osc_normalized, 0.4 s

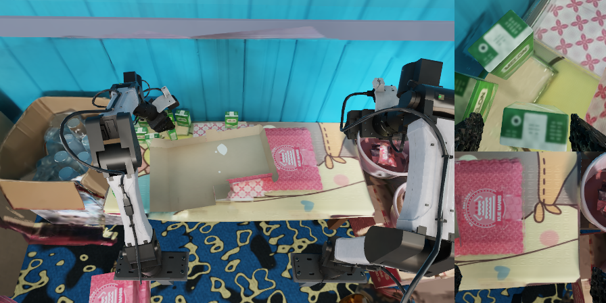R 277 -310 318, 47 -1 -88, -3 -100 0, 94. L 490 266 87, 32 -44 -84, -83 -55 -2, 64. Camera -147 49 854, 55 -1 -83, 1 -100 1

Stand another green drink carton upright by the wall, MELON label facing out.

[0.000, 0.000, 0.000, 0.000, 0.000, 0.000, -1.00, 0.001, 0.001, -0.003, 0.006, 0.003, 0.002, -0.38]
